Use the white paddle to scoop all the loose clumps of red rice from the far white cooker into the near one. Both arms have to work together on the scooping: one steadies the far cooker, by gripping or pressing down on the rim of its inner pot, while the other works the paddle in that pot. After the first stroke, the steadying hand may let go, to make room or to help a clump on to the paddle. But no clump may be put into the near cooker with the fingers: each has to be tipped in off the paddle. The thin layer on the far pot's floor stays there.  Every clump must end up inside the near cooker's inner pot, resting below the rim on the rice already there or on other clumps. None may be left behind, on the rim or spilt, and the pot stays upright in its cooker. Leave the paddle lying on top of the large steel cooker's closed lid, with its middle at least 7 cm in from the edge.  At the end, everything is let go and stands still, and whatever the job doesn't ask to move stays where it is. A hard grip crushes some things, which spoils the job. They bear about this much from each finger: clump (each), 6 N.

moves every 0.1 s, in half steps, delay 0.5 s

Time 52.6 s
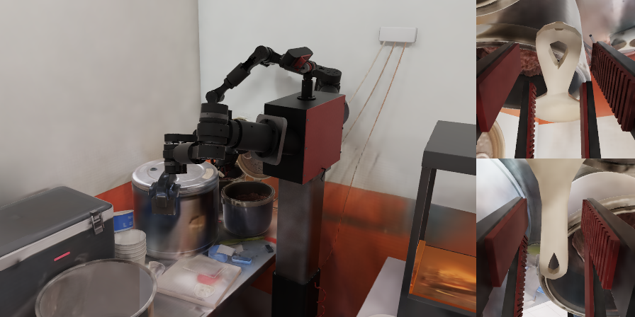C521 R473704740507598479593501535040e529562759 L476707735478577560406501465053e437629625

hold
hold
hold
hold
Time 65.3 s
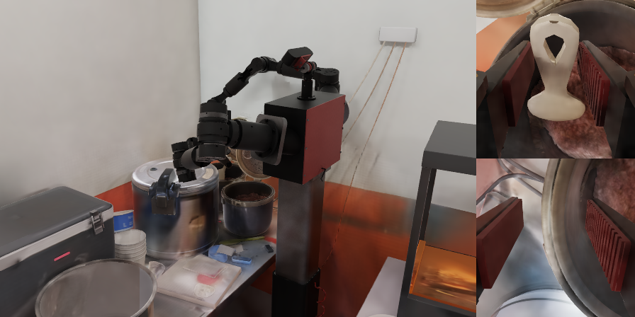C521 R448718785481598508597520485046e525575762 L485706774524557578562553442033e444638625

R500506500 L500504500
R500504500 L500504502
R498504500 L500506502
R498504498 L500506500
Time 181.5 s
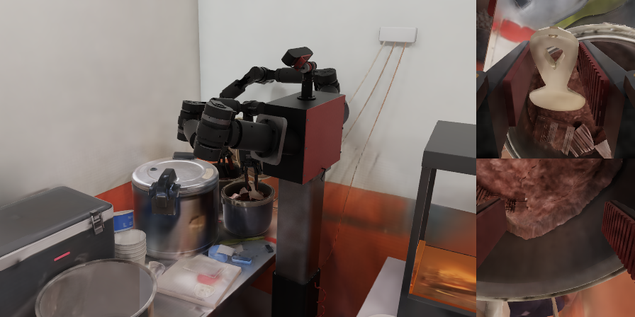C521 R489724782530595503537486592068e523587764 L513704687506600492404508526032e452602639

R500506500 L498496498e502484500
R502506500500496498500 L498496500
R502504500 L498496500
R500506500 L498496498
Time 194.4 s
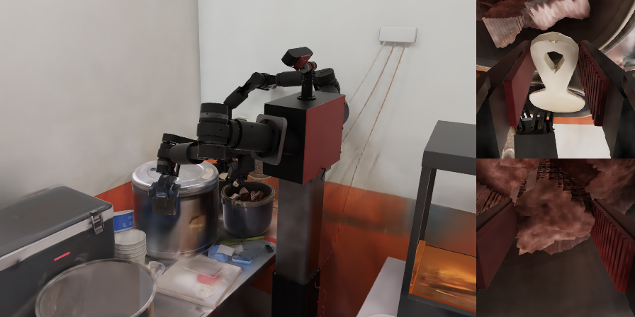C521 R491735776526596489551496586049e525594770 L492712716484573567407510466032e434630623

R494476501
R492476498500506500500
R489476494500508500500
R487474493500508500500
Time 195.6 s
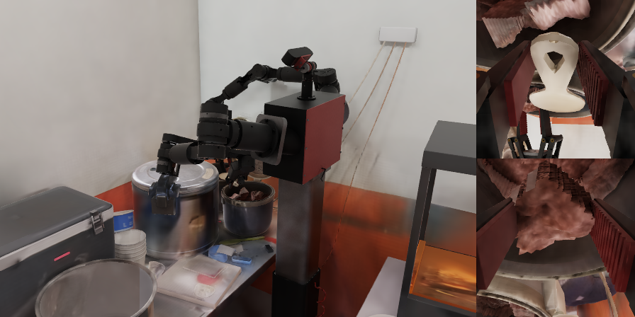C521 R486719775525596485564495577049e527585770 L492712716484573567407510466032e434630623

R483480484500504500500
R483480484500506500500
R484482487500506500500
R483482484500506502500
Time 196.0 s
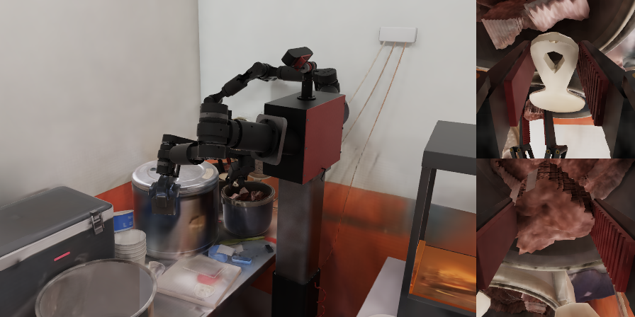C521 R484714773524596484568495573049e527582769 L492712715484573567407510466032e434630623

R483482484
R483480484500504500500
R485480485500506500500
R483480484500506500500
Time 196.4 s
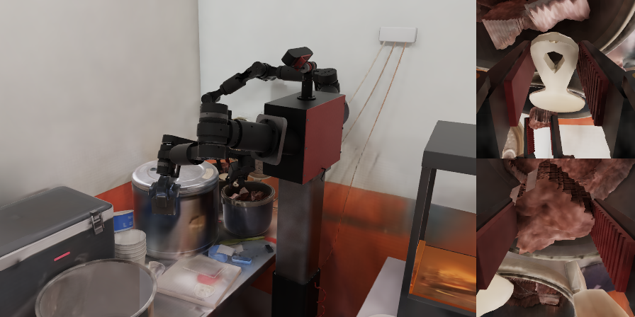C521 R481711770524596484570495571049e526582768 L492712716484573567407510466032e434631623

R483480484
R483482484500504500500
R490490490 L496500511
R496498497 L489500522
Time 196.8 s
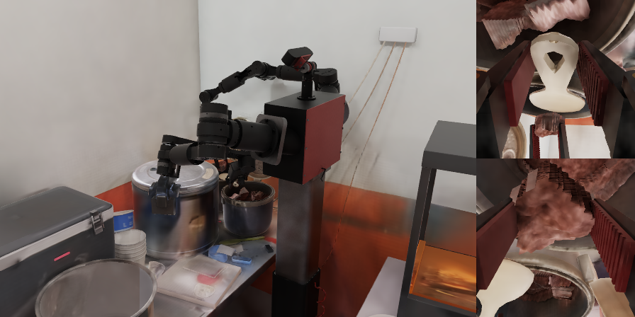C521 R478707767523596483573495568049e525581766 L492712716484573567407510466032e434631623

L486500526
L488500526
L488500526
L488500526
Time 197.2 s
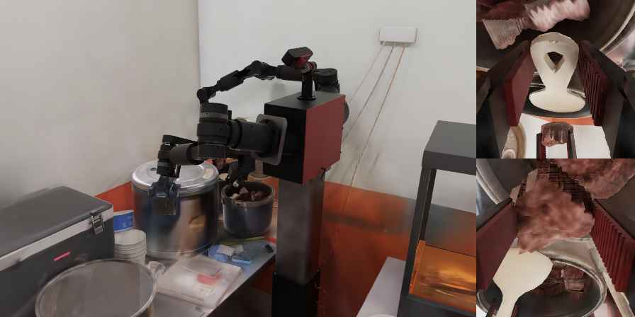C521 R475704764522596482575495565049e524580764 L492712716484573567407510466032e434631623

R500500498 L486500526
R503500496 L486500526
R503500496 L488500526502498498490
R503502496 L488500526
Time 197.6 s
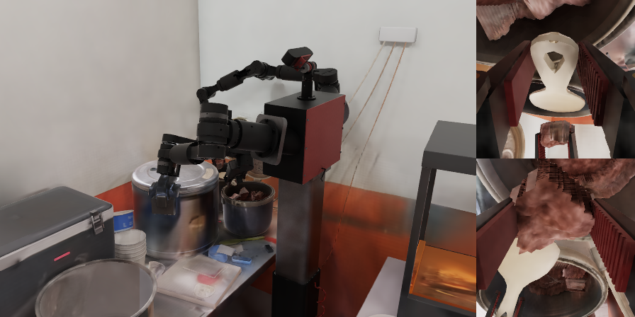C521 R474703764522596482576495565049e524580764 L490713721484573567407510466032e434630623

R503502496 L489502522
R503502496 L490502520
R503500496 L492500517
L495498515
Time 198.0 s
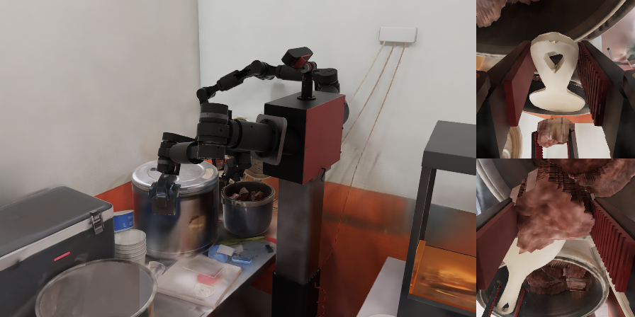C521 R475703763522596482575495565049e524580764 L487713726484573567407510466032e434629624

L495498515
L493498513
L493498513
L496498511
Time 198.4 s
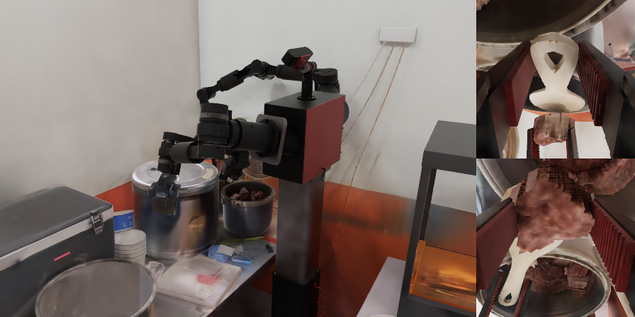C521 R475704762522596481575495566049e524579764 L485713731483572567407511465032e435628624

L496496511
L496498509
L496498507
L496498507
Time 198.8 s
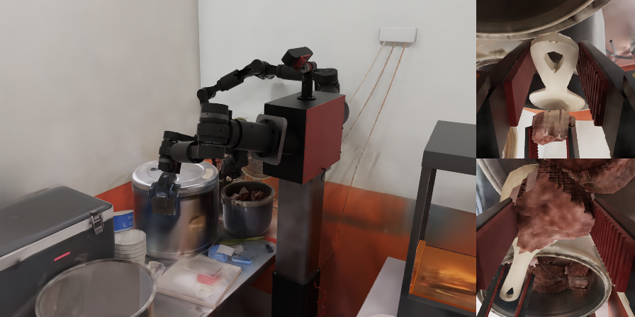C521 R475704762522596481575495566049e524579764 L484713734483572567407511465032e435627625

L498498508
L499500506
L497500505
L497498505
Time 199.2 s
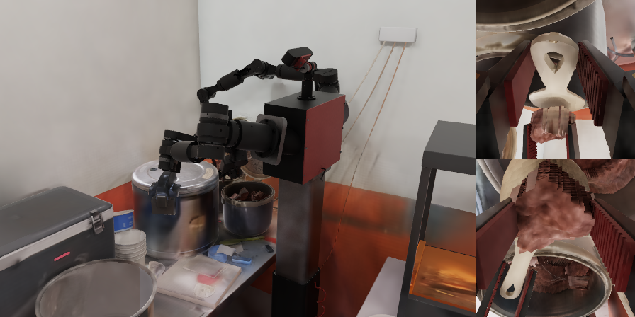C521 R475704762522596481575495566049e524579764 L483712736483572567407511465032e435627626

L499498504
L499500504
L499500504
L497498504
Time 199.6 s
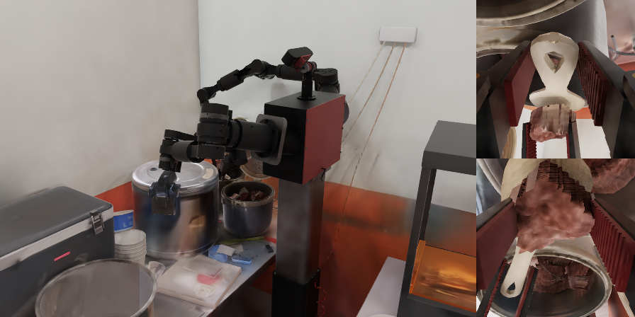C521 R475704762522596481575495566049e524579764 L482712737483572567407511465032e436626626

L499498504
L499500506
L497500505
L497500504
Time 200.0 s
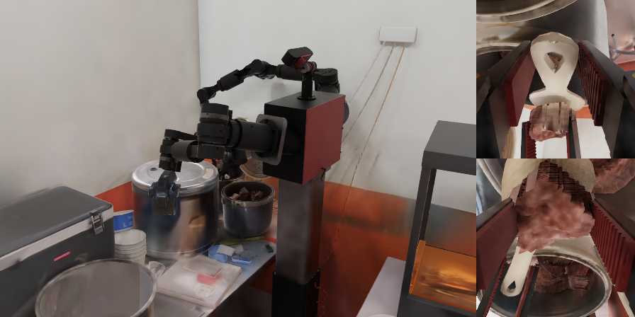C521 R475704762522596481575495566049e524579764 L482712738483572567407511465032e436626626

L499500504
hold
hold
hold
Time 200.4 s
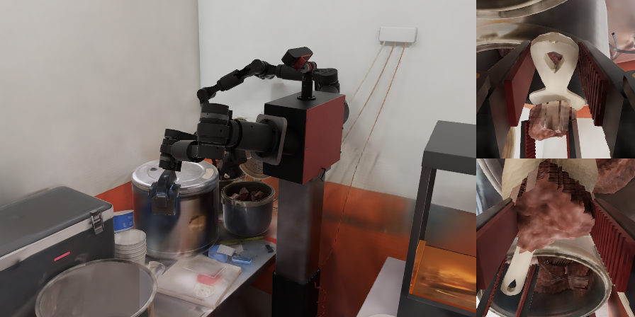C521 R475704762522596481575495566049e524579764 L481711739483572567407511465032e436626626

hold
hold
R500498500500500500516
R500496500500500500516
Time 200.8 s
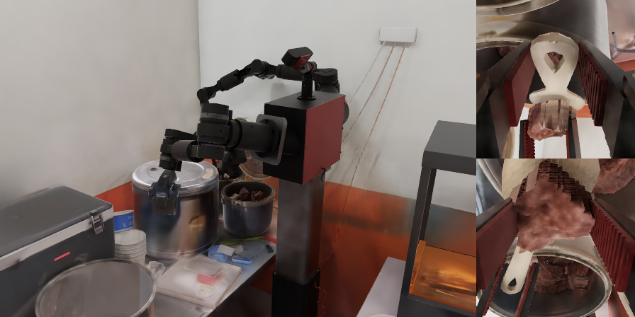C521 R475704762522596481575495566049e524579764 L481711740483572567407511465032e436626626

R500486500500500500512
R500476500
R500476502
R500476502
R500472500
R498470500
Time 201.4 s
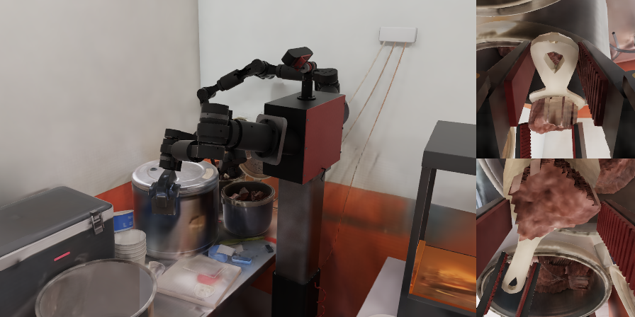C521 R475702762522596481575496565064e525578764 L481711740483572567407511465032e436626626

R500480500
R500492500 L506498489498502500490
L511496478498504500490
L512496474498506500490
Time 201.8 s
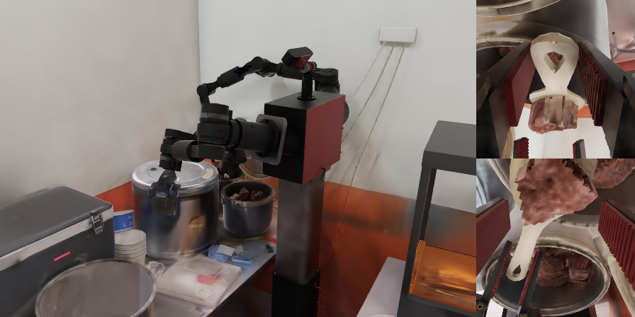C521 R474698762522596481576496565064e525576764 L481711740483572567407511465031e436626626

L510498473498506500490
L509496475498504500490
L512496474496504499490
L512496474496504499490
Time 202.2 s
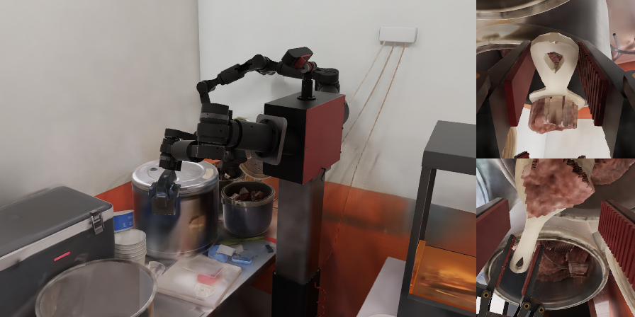C521 R474695761522596481576496565064e526573764 L483711738485573567406511466031e436626626

L511496476498504500490
L512496474498506500490
L510496473496506499490
L510496473
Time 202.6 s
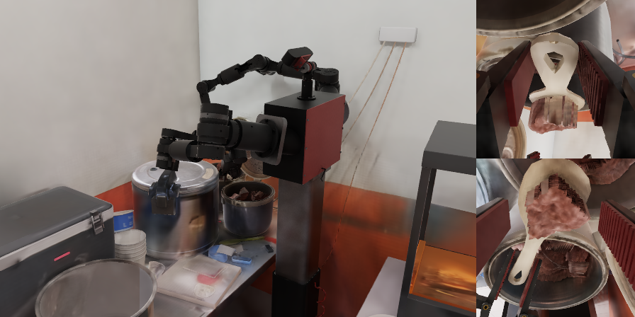C521 R474695761522596481576496565064e526573764 L486710732488574566405511470031e433625625

L510496473498504500490
L512498474498506500490
L509498475498504500490
R500500502 L512496474496504499490
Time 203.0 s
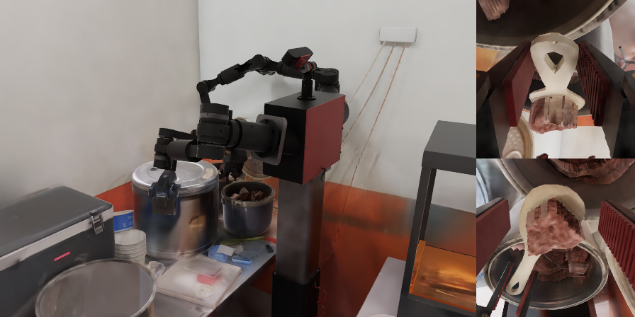C521 R474695761522596481576496565064e526573764 L488710728490575565404511473031e431624624

L512496474496506499490
L512498474496506499490
R500500502 L510496473
L512496474498504500490
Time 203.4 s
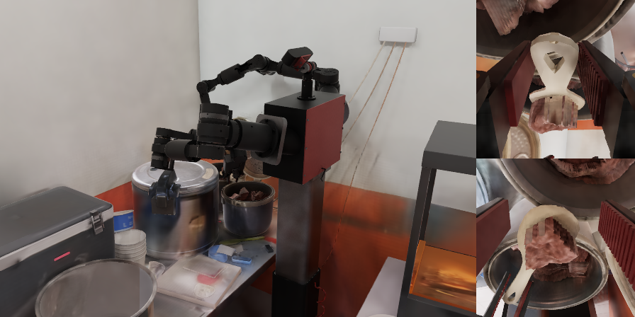C521 R475695761522596481576496565064e526573764 L490709722493576564403511476031e429624622

R502500500 L512498474498506500490
R502500500 L509496475498504500490
R500500502502502502500 L509498475496508501490
R499502504 L510500473494512501490e488506487
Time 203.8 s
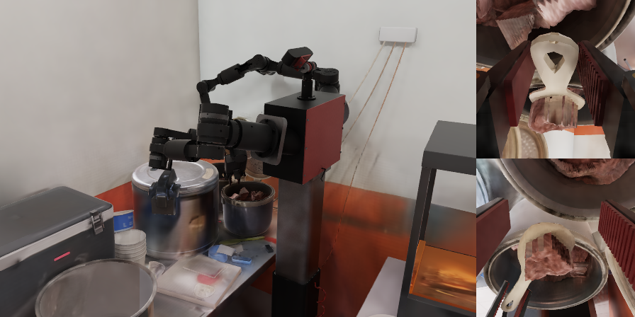C521 R474694762522596481576496565064e526573764 L493709717495578562403510480031e427623621

R501500504 L508500471494512501490e487508485
R501500504 L508500471494510501490
L505500478496508501490
R501502504502502500500 L503502478493512503490
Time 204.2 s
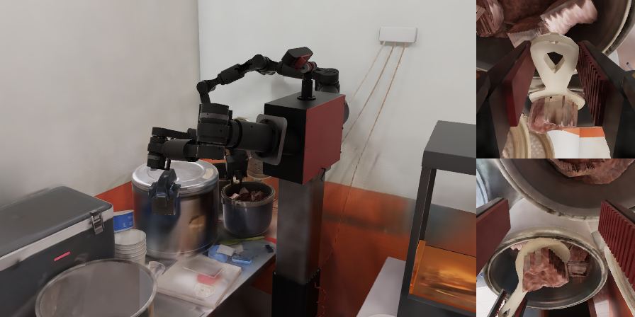C521 R475694762522596481576496565064e526573764 L495708711498579561402510483032e425622620

R501502506 L503504474491520504490
R503500507502502502500 L502504472491522504490e482490486
R501500504 L497502483495512503490e488504487
R501500504 L500504482495510503490
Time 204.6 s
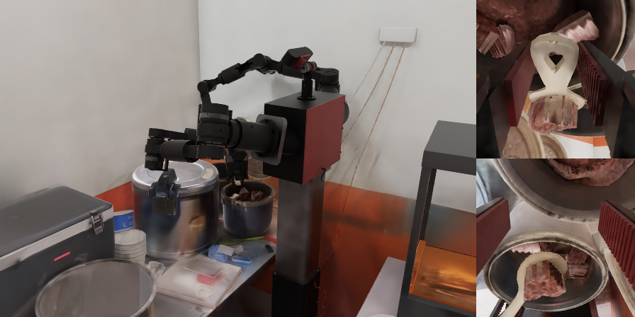C521 R475694762521596481576496564064e527572764 L497708706502582557401508491032e423622618

R501500504502502500500 L501504474491518504490
R501500506 L502504472489522504490
R501500504 L499502485496512501490
R501500504502502502500 L499502484496512501490e493504492
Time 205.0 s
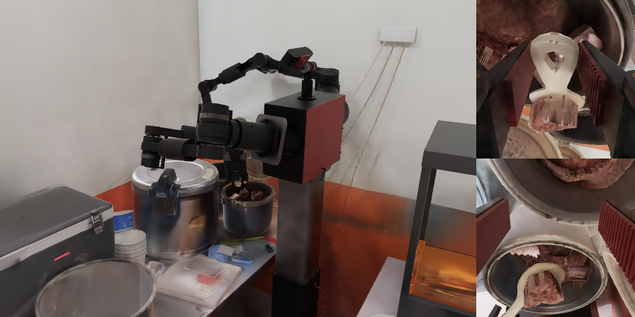C521 R475695763520596482577496564064e527571765 L498709701507585553400505505032e420619616

R501502506 L501504476491518504490e495500495
R501500506 L502506472489518504490
R501500504 L501502484495512503490
R501504506502504502500 L499504487494516507490
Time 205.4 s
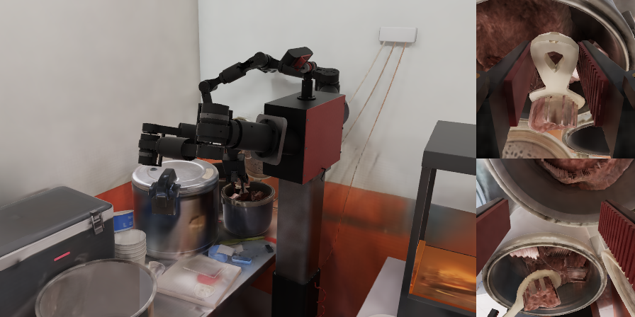C521 R475695764520596483577496563064e528571765 L499710696511588547402503517032e418617615

R502508511504504503500 L497510483489528512490
R503514513504504503500 L493512492487530514490e518484522
R503520515504506503500 L491514504488528516490e527490528
R502514511 L497508505494514509490
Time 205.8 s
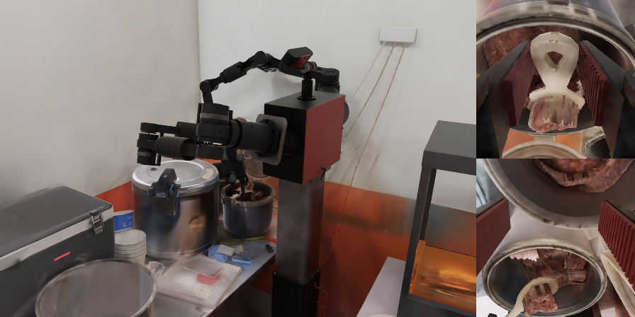C521 R475695765518597483578496562064e529570766 L499711691514591540404502529032e417616615

R502516509504504503500 L502504502494508507490
R502522511504504503500 L500504502494512511490
R503526513504504503500 L499502504493514513490
R501520513504504503500 L502502502494512511490
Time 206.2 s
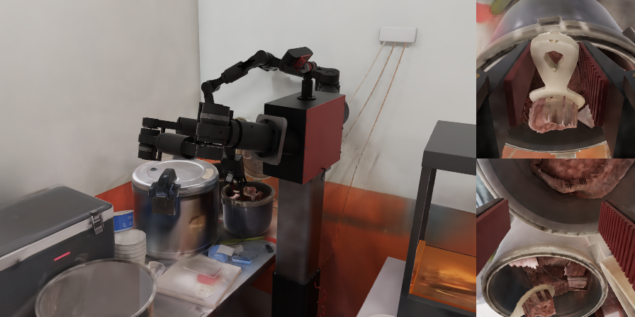C521 R475697767516597485580496560064e529569767 L497713689512594531412496548032e419612617

R504520511504504503500 L506500499494506511490
R502524511504504503500 L509496498491504514490
R503526513504504503500 L513494499490506516490
R504524511504504503500 L513494499493506515490
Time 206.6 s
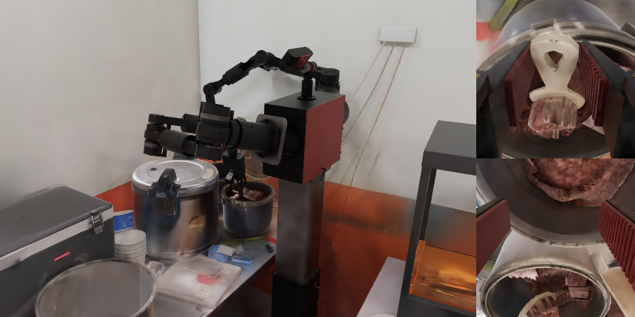C521 R475701770514598486581496558064e530569768 L497714690508596526418492556032e424610622

R504524511504506503500 L511496498493504513490e551472529
R503526513504506503500 L508496500493502513490e550474527
R503526513504504503500 L506494499493504513490
R504522511504504503500 L509496498494504511490
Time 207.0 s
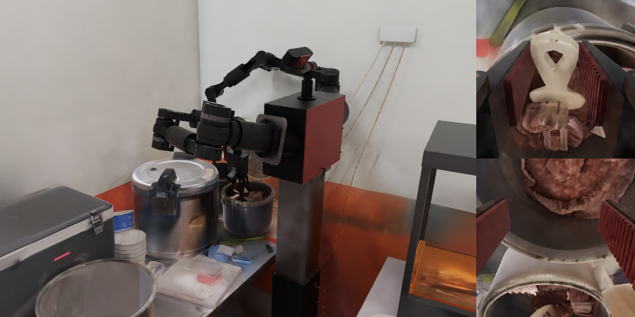C521 R475705772511599489583497555064e530570769 L498714689500598520422488561032e432606629

R504524509504504503500 L504494499
R502526509504506503500 L501492496
R503528507504506503500 L497492495
R503524507504504503500 L497492495
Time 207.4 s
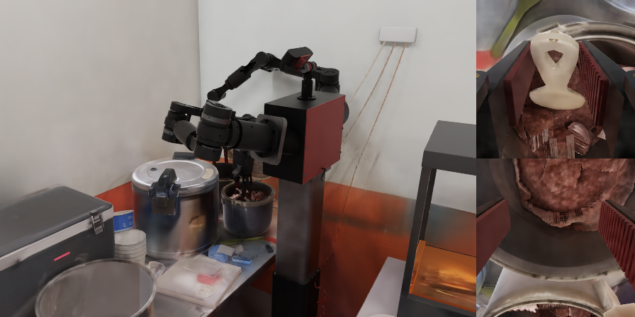C521 R476711775509599491585497552064e530571770 L500713689491599515425484564032e442602635

R505522505504504503500 L495488495e496480499
R503520505 L493486492e494478499
R504520503502502502500 L493484492
R502518502501504504500 L495486493
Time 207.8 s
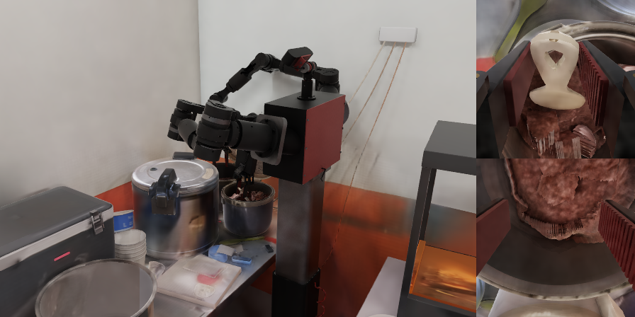C521 R476716777507600494587497549064e530572770 L501712688487598512427482566032e446601637

R502514502502504502500 L495488493
R502514502502504502500 L495488493
R502510502 L495492495
R502508500 L497492495
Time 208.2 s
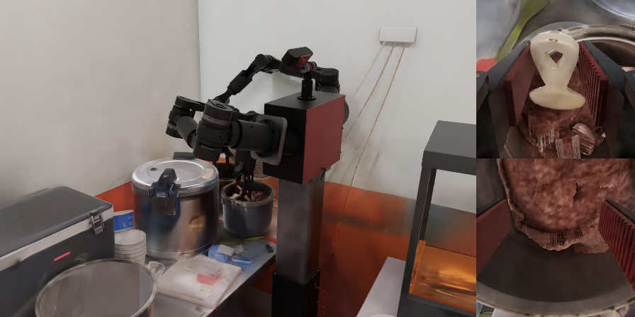C521 R477720778505600495588498547064e530573770 L500710687488598512427482566032e445598636

R500510500502502500500 L497492495
R500510500 L497492495
R502508500502502502500 L496492497
R502508500 L498494498
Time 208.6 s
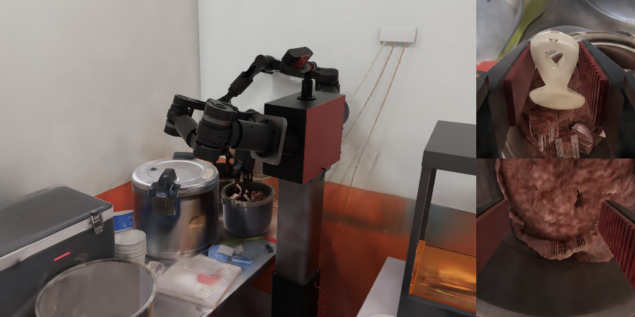C521 R477723779503600497589499546064e530574771 L499707685487598512427482566032e444596636

R502508498 L498494498
R500506500 L499494496
R500506500502502502500 L497496495
R500506500 L496496497
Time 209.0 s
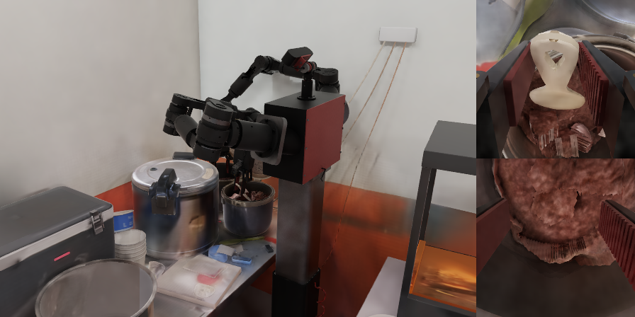C521 R477725779502600498590499544064e530575771 L499706684487598512427482566032e443595635

R502504500 L498496498e500486500
R502504500 L498496498e502486500
R500504500 L498494500
R500504500 L498496500
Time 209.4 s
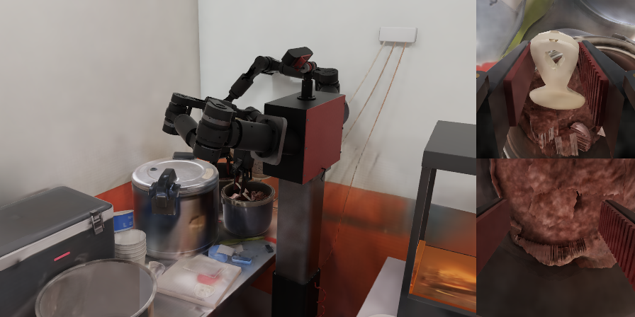C521 R477726779501600498590500544064e530575771 L498705684487598512427482566032e442594635

R500506500500502502500 L498496498
R500506500 L497496495
R502506500 L496496497
R500504500502502500500 L498496498
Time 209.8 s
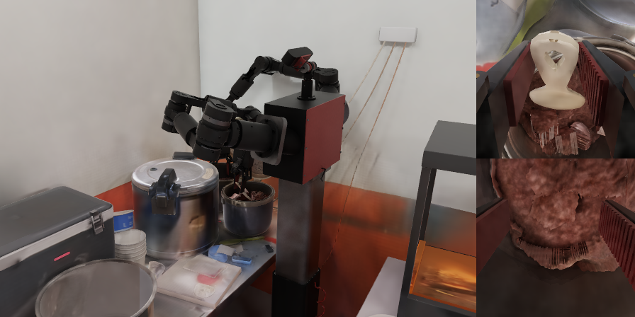C521 R477727779501600498590500543064e530575771 L498704683488598512427482566032e442593635

R500504500 L498496498
hold
hold
hold
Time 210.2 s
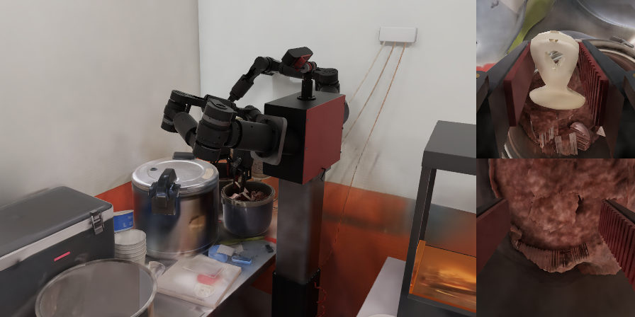C521 R477729780500600499590501543064e530576771 L498703683487598512427482566032e441592634

hold
R501510494500500500493 L503502507508490489490
R502520490500500500493 L504506511515480479490
R504524489500500500494 L501506513515480477490
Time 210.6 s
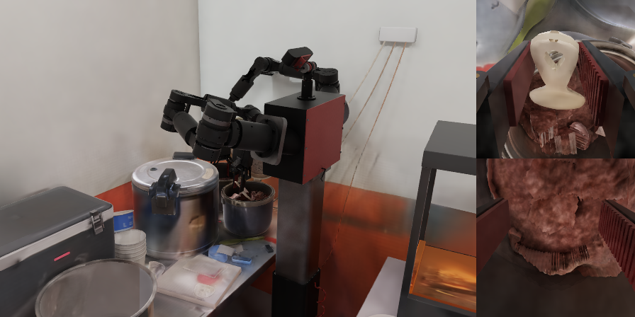C521 R477729780500600499591500542064e529576771 L497702683487598512427482566032e440592634

R504524489 L499506512515480477490
R504524489 L501506513516480475490
R504524491 L501508513516478475490e437554450
R504522493 L499508514517478477490e445560450
R504520493 L499508514517478479490
R501518494 L498510518515478485490
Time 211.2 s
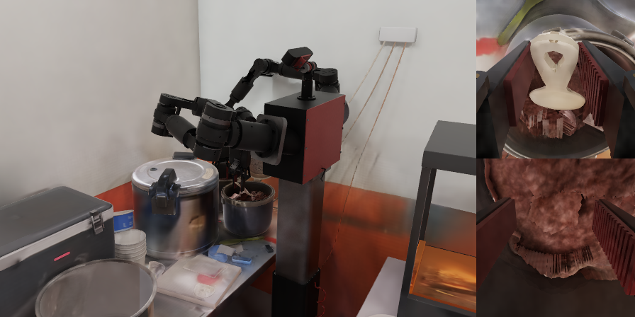C521 R477733778500600499591501542056e528578770 L498703685499598521417487554032e431595628

R501516496 L495510523512480492490
R501512496 L495510523511482496490
R500510498 L495510523511482496490e504552491
R500510500 L497510524511482496490e508558491
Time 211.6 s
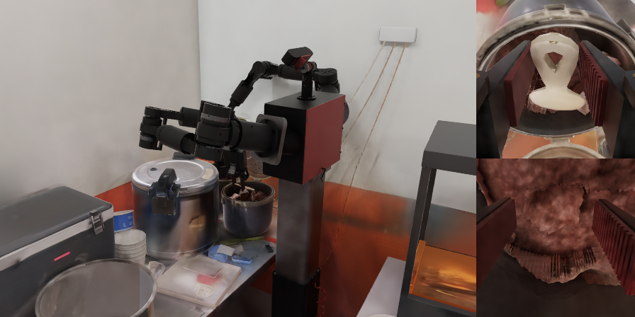C521 R479737777500600499591500542056e527581770 L499704688511593534408497538032e420604620

R500510500 L499510524509480496490
R498506498 L499508514506488499490
R500506498 L499506516506488499490
R500508500 L497508524509482498490
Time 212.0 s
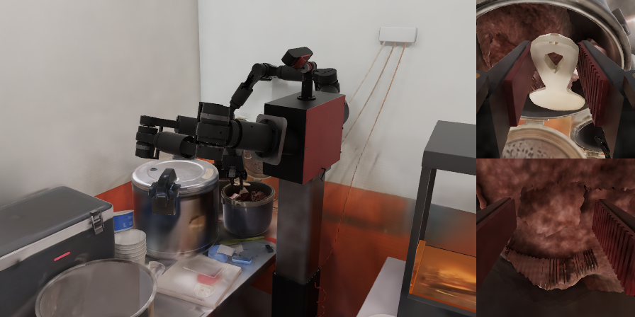C521 R479740776500600500591500542056e527583769 L497705694511589544403500523032e417611615

R500510500 L497510526511480498490e519550496
R500506500 L499508516506488499490e514542493
R500506498 L501508515505490497490
R500508500 L498506520509484496490
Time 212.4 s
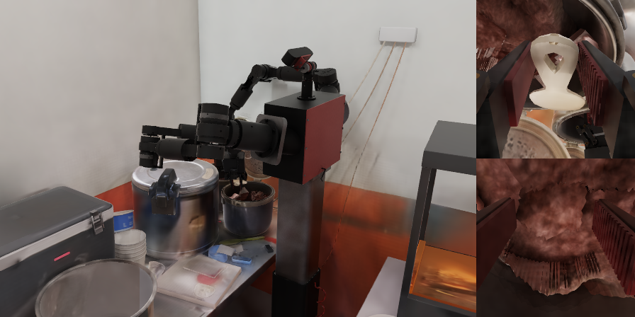C521 R479742776500600500591500542056e526585769 L497707699506585552400502509031e419621615

R500508500 L496508520509484498490
R500506500 L499508516506488499490
R500506500 L499506516506488499490
R498506500 L499506516506488499490e519532498
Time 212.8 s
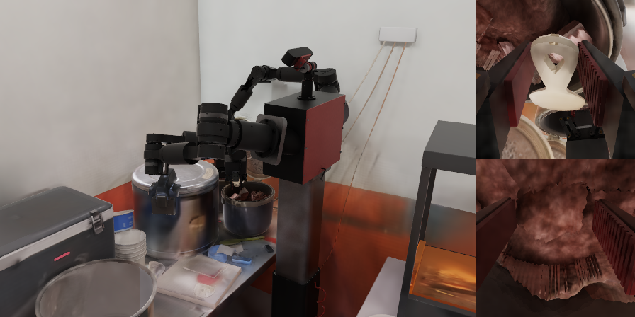C521 R479744776500600500591500542056e526586769 L496708703501583556400503499031e422627615

R500506500 L499506514506490499490e519532496
R500504498 L499506512505490497490
R500504498 L500506510504490499490
R500504500 L499504512504492499490
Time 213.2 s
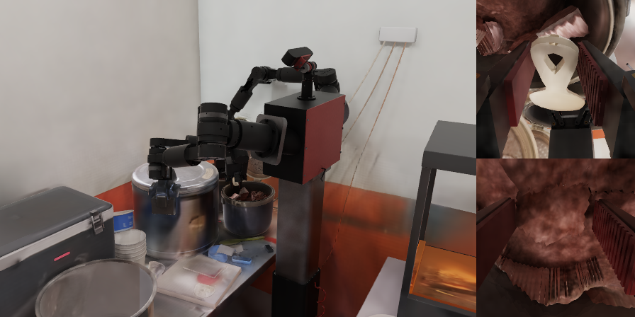C521 R479745776500600500591500542056e526587769 L495709707496579561401505488031e425632615

R500504500 L500502508502494498490
L498502508502494498490
R498502500 L500502508502494498490
R500502500 L499504506502494500490
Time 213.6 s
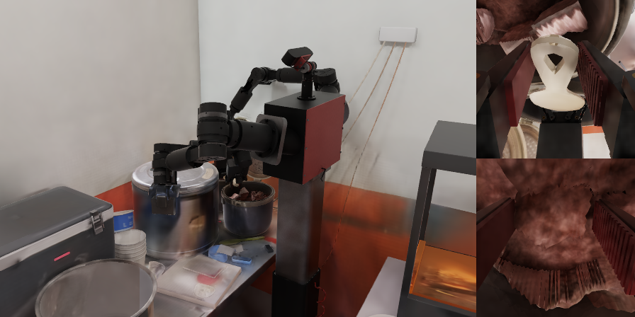C521 R479746776500600500591500542056e526588769 L494710710492577564402507480031e428636615

R500502500 L499504506502496500490
R500504500 L501502506502496498490e508516493
L499502506e508516493
L499502504502496498490
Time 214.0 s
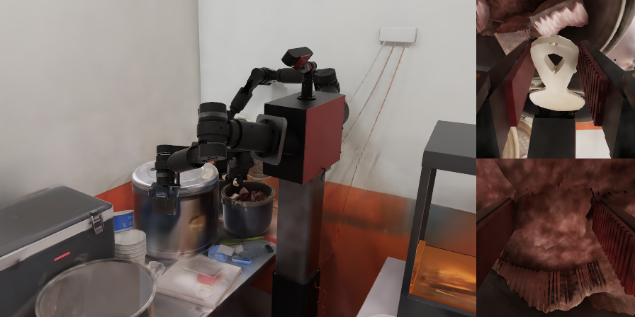C521 R479747776500600500591500542056e526589769 L493711712490575565404508475031e431638616

R500502500 L499500504
L501502504502496500490
L499502506
R500502500 L501502504502498500490
